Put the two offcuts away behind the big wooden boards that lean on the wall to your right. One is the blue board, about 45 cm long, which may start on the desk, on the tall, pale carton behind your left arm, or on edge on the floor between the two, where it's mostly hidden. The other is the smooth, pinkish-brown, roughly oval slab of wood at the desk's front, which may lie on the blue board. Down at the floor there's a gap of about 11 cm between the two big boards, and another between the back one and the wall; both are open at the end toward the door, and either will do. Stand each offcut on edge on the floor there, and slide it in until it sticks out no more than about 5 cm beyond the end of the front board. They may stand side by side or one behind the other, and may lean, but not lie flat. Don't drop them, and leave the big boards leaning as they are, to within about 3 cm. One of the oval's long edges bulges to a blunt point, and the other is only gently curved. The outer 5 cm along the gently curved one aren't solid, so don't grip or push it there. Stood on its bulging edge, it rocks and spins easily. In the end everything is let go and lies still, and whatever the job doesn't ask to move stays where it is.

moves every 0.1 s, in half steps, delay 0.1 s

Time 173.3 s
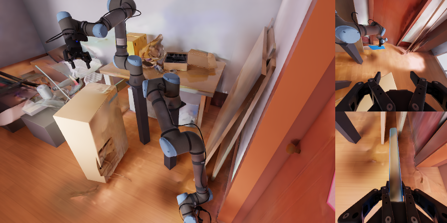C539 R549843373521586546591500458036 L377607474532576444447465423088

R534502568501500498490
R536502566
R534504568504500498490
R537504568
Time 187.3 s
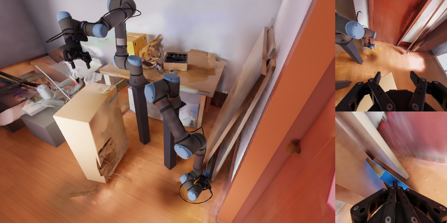C539 R589857455554542572539563433000 L377607474532576444447465423088

R496502505
R495502506
R496502505
R496502505
R497502503
R497502503
R487506487497500503500
R479508469495500506500
R468508442489500509540
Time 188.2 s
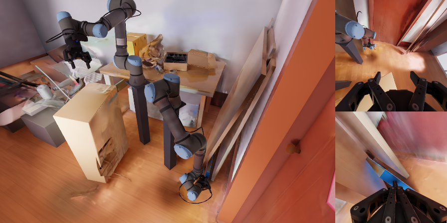C539 R587858454554544572538563433000 L377607474532576444447465423088

R466506425487500510540
R459506406483500511540
R455506397483500511540
R460504399483500511540
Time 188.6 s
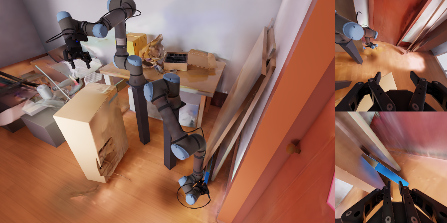C539 R581859443551552569535561429027 L377607474532576444447465423088

R464504410484500510540
R471502426485500508536
R476502438489500507524
R488500464495500503512
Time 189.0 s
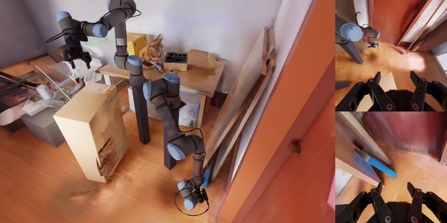C539 R574860426547562563531555423076 L377607474532576444447465423088

R496500483
R501498496
R501498496
R501498496
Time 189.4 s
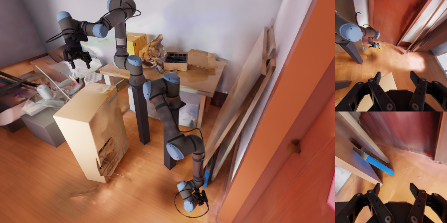C539 R572860422546564562530554421088 L377607474532576444447465423088

hold
hold
hold
hold
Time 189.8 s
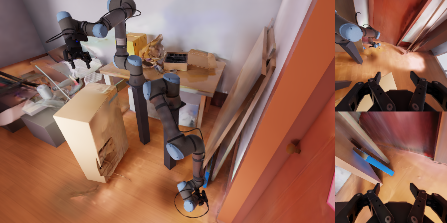C539 R572860422546564561530554421088 L377607474532576444447465423088

hold
hold
hold
hold
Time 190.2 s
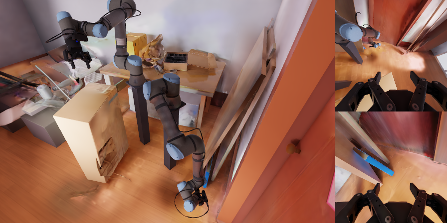C539 R572860422546564561530554421088 L377607474532576444447465423088

hold
hold
hold
hold
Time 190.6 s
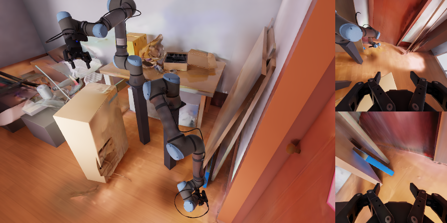C539 R572860422546564561530554421088 L377607474532576444447465423088

done
